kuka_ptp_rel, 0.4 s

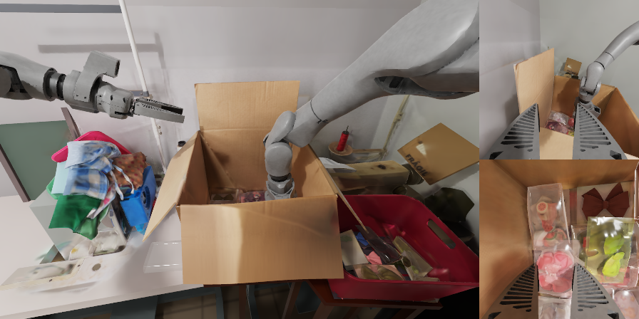R joints 66 -3 -153 -84 10 26 40, 512 -128 71, 6 -17 -98, 4 98 -17, 65. L joints -55 82 98 -89 -74 18 -70, 564 198 470, 26 -90 -35, -95 -30 7, 68. Base. Camera 49 27 653, 84 0 -54, 0 -100 -1

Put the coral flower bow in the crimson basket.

R: PTP_REL {A1 0.10, A2 -0.18, A3 0.07, A4 -0.67, A5 -0.16, A6 -0.60, A7 -0.33}
R: GRIP(55.2)
L: GRIP(68.4)
